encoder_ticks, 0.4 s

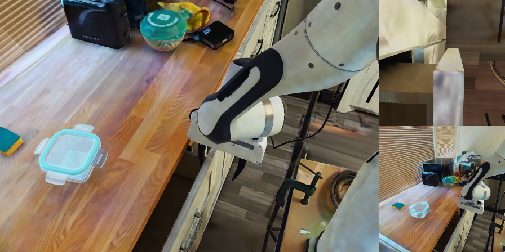R joints -16 -7 -16 -163 23 152 85, 312 -157 142, 8 22 -97, -100 4 -7, 85. Camera 207 363 928, 22 -62 -75, -94 -34 0
1871,1966,1871,198,2314,3782,3018,85

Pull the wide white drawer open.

1762,1871,1891,164,2067,3630,3164,85
